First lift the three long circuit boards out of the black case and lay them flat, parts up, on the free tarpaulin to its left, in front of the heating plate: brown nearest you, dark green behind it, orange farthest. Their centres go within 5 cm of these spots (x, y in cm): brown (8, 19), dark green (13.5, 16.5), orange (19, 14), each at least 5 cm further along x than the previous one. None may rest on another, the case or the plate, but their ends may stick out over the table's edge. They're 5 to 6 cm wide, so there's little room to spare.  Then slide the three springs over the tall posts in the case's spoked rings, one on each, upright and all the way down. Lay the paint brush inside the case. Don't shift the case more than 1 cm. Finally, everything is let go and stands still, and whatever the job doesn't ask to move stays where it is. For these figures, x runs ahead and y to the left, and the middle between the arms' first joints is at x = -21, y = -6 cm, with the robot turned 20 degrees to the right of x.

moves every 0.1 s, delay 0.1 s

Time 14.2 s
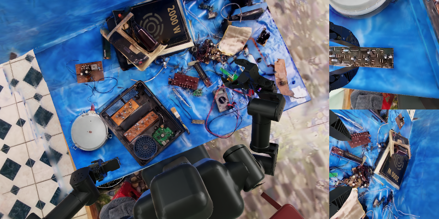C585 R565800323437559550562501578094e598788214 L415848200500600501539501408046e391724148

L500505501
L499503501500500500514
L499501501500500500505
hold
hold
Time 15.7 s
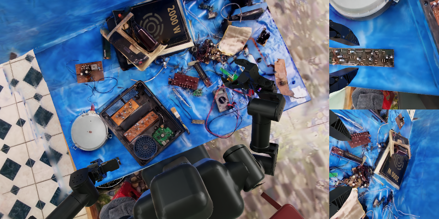C585 R565800323437559550562501578094e598788214 L415840201500600500539500408051e391723148

L511470530501498500504e497494518
L511486536501495500500e494497539
L512495537501494500500
L507497523501496500500
L506499524500497500505
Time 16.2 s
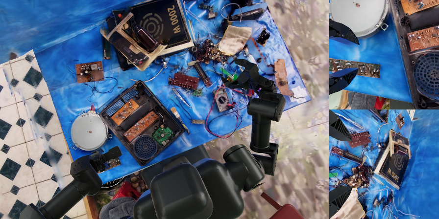C585 R565800323437559550562501578094e598788214 L420832215501600501545500411054e390721158

L508501528499495500500
L510499538501495501500
L506500523501497500500
L506500523500497500500
L508501528499495500500
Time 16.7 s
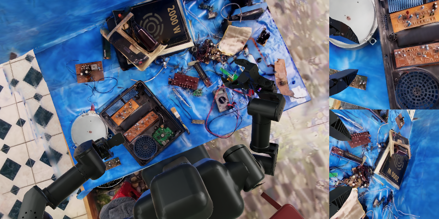C585 R565800323437559550562501578094e598788214 L424832228501600500552500414058e391724173

L511499538501495500500
L506500524500496500500
L506500523500496500508
L508500528500495501508
L511499536500495500506
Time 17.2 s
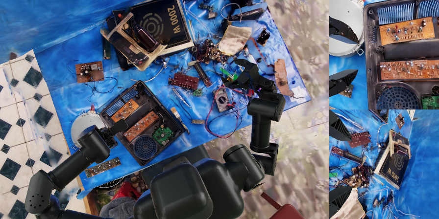C585 R565800323437559550562501578094e598788214 L429832244500600500559500419063e395727187

L507500523500497500500
L505501522500496500500
L508502527499495500500
L510500536500494500500
L506500523500496500500
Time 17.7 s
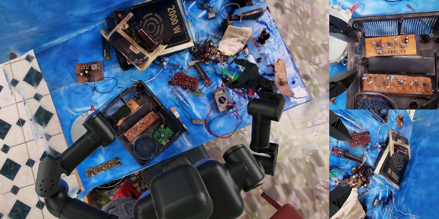C585 R565800323437559550562501578094e598788214 L433832256501600500565499424065e400731199

L505508518500497500506
L506515518500497500506
L507516518500498500505
L505513515500498501500e513503516
L503508509e509499512
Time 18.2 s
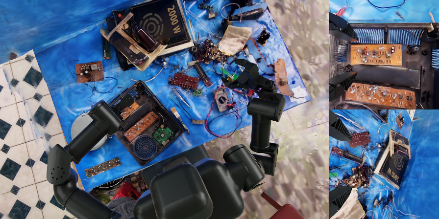C585 R565800323437559550562501578094e598788214 L437837267501600500568499427070e407735207

L499508504
L498509502
L500510500
L500509500
L499508500
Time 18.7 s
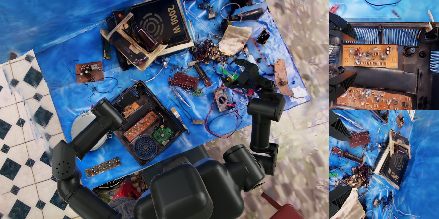C585 R565800323437559550562501578094e598788214 L438841269501600500569499428071e410736211

L500507500
L500507500
L500507501499500500500
L499505500
L499502499
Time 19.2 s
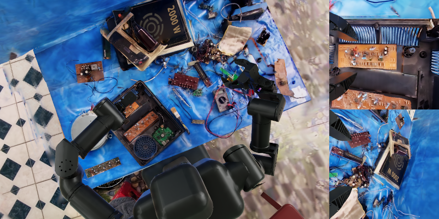C585 R565800323437559550562501578094e598788214 L438844270501600500569499428071e411738211

L499501499
hold
hold
L499501498
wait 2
L499502499
L498505499
L498506498
L498504498
L498503500
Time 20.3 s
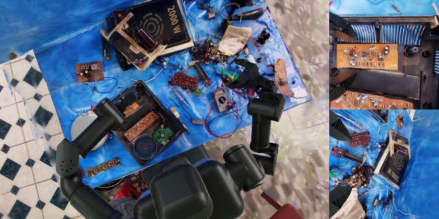C585 R565800323437559550562501578094e598788214 L438846269501600499569499427071e412739211

L498504501
L499505500
L501506499
L501505500
L500505500
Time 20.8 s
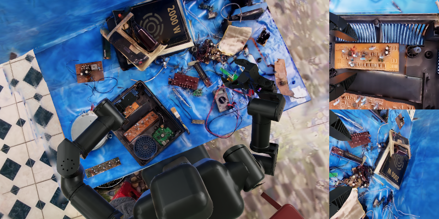C585 R565800323437559550562501578094e598788214 L437848269501600499569499428071e412740211

L499505501
L499505500
L500500500
L500500500
hold
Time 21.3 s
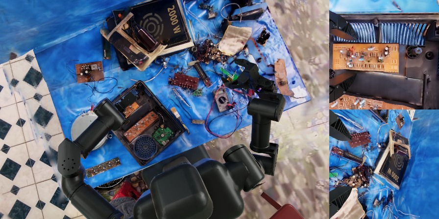C585 R565800323437559550562501578094e598788214 L437849269501600499569499428073e412740212

hold
L499500500500500500486
L499499501500500500486
L498499501500500500489
L498499501500500500494
L498498500
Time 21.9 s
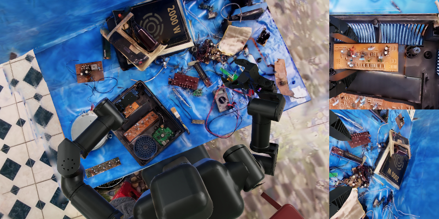C585 R565800323437559550562501578094e598788214 L437848269502600499569498428063e412740212

L497497500
L498497501500500502500
L499497501499500502507
L501498501496500505500
L498498500493499509500
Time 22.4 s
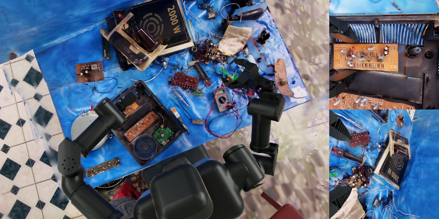C585 R565800323437559550562501578094e598788214 L437848269499600497569499427063e414739213

L500498500492500509500
L499498500493500508500
L498499501496500505500
L498499501
L497499501
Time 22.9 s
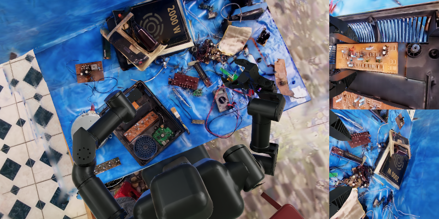C585 R565800323437559550562501578094e598788214 L437847269487598486569499428063e423738222

L498499501
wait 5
L501489501
L502478501501500499500
L504469503502500498500
L503466502503500498500
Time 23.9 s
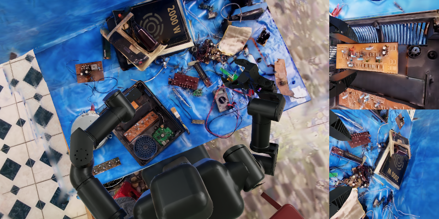C585 R565800323437559550562501578094e598788214 L437842269488598487569499428063e422735221

L500467499503501498500
L497469494502502498500
L489482483501504499500e481476486
L483494475500505500500e478479482
L482500476499504501500
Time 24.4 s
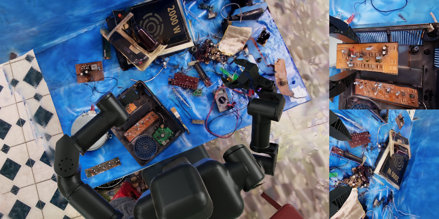C585 R565800323437559550562501578094e598788214 L435829265491599490567499425063e413726215

L484500476500505500500
L482500473500506500500
L484501475499504500500
L486501476500504500500
L482500473500506500500e485485477
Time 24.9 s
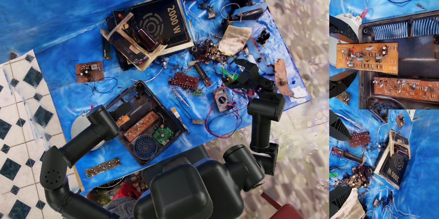C585 R565800323437559550562501578094e598788214 L425829252489599492560500420063e403720204

L484501475499504500500e488486481
L484500476499504500500
L481500473500506500500
L484500474500504500500
L486500474499504500500
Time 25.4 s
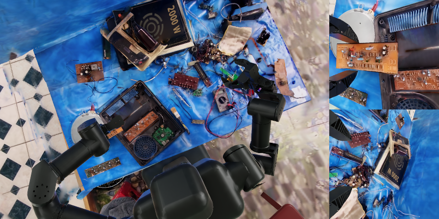C585 R565800323437559550562501578094e598788214 L417829240489599492554500416063e397715193

L483501473499505500500
L484501475499504500500
L485501475500504500500
L482500472500505500500
L485501474499504500500
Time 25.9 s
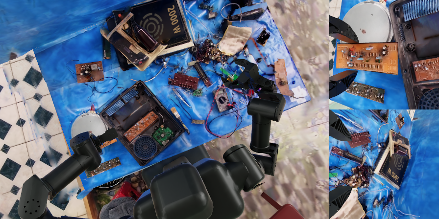C585 R565800323437559550562501578094e598788214 L408829228488599494546500411063e393711180

L485501475499504500500e494498470
L482502472500505500500e495499464
L486503474499503499500
L485507477
L480511477500501500500
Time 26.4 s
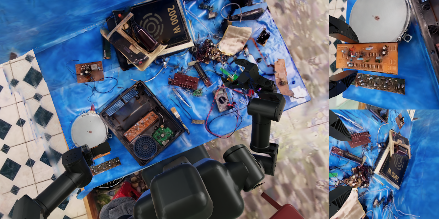C585 R565800323437559550562501578094e598788214 L400830216487599494539499408063e390710166

L485510480
L489515485
L489521488e498517488
L491520486e498518487
L498518492
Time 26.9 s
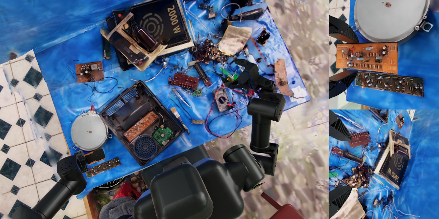C585 R565800323437559550562501578094e598788214 L393839207487599494539499408063e390713159

L500516500
L501516499
L501512499
L501510499
L501508500e500508501
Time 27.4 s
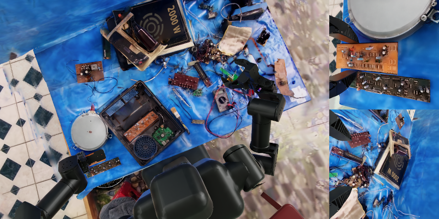C585 R565800323437559550562501578094e598788214 L392845207487599494539499408063e390718160

L501507500e500508500
L501507499
L500507500
L500507500
L501505500
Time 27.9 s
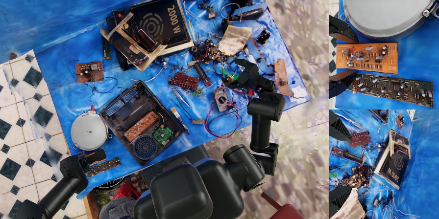C585 R565800323437559550562501578094e598788214 L392849207487599494539499408063e389720161

L501503500500501500514
L501501501500501500505
hold
hold
hold
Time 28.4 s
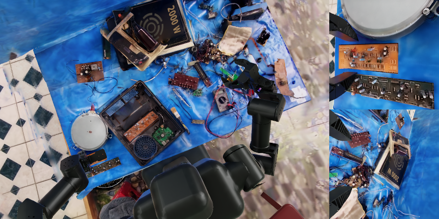C585 R565800323437559550562501578094e598788214 L392849207487599494539499408069e389720161

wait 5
L500487500
L500473500
L508460508
L516454514
L525469520502498499500
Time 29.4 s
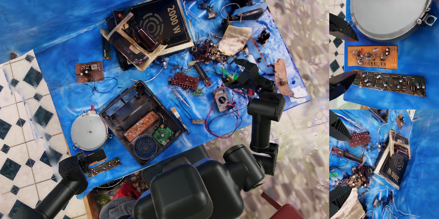C585 R565800323437559550562501578094e598788214 L396835210487599493539499408069e390717159

L529488521502496498500e499506514
L532496521501496498500e499512522
L523498513501497498500
L523499514501498498500
L527500516501497499500
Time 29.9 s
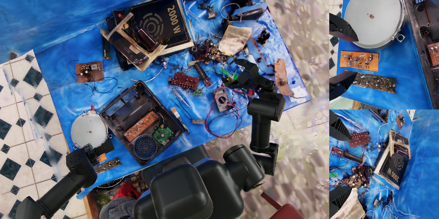C585 R565800323437559550562501578094e598788214 L407832218490599495545500411069e390717165

L532500522501497499500
L523500514
L522500515501498498500
L526500517501496498500
L531500521501497498500
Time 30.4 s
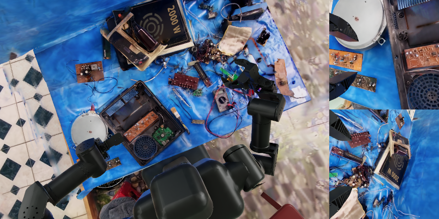C585 R565800323437559550562501578094e598788214 L421832227493600495551500414069e392723177

L522500515
L522501514501497499500
L526500517501496499500
L532500521501496498500
L521500515501497499500
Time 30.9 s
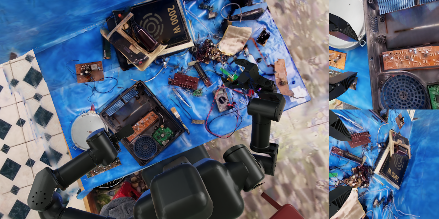C585 R565800323437559550562501578094e598788214 L433832234495600496555500416069e395730188

L521501514501497498500e510503521
L526500517501497498500e514502526
L528499523501497499500
L519500514
L521501513501497499495
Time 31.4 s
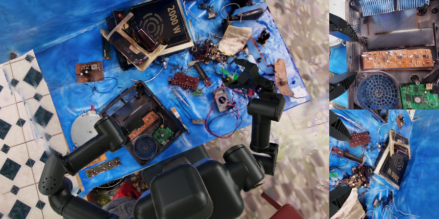C585 R565800323437559550562501578094e598788214 L447832244498600498559499419069e403735201

L525500517501496499495e516500523
L533500521501496498500e520495528
L516500516501497500500
L515507513500497500500
L517512514500497500500
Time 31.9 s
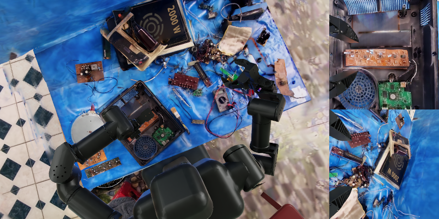C585 R565800323437559550562501578094e598788214 L457832251499600499564500423064e409736210

L521512512500498499500e516495518
L515510510501498499500e513490515
L504506508
L501508504
L501510503
